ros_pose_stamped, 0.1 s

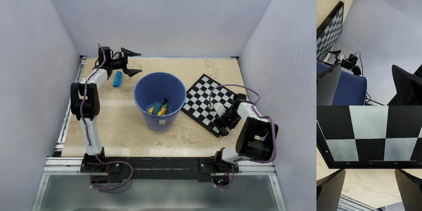R 198 -377 29, 5 12 -99, 73 -68 -4, 86. L 517 117 213, 41 -88 -23, 48 0 88, 86. Camera -157 16 958, 48 -1 -88, 0 -100 1
right_pose: {position: {x: 0.1977, y: -0.3774, z: 0.0287}, orientation: {x: -0.916, y: -0.395, z: -0.047, w: 0.043}}
right_gripper: {position: 0.0857}
left_pose: {position: {x: 0.5169, y: 0.1169, z: 0.2133}, orientation: {x: 0.709, y: 0.332, z: -0.004, w: 0.622}}
left_gripper: {position: 0.0864}

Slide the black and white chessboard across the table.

right_pose: {position: {x: 0.2203, y: -0.3302, z: 0.0246}, orientation: {x: -0.948, y: -0.306, z: -0.074, w: 0.037}}
right_gripper: {position: 0.0863}
left_pose: {position: {x: 0.5169, y: 0.1169, z: 0.2132}, orientation: {x: 0.709, y: 0.333, z: -0.004, w: 0.622}}
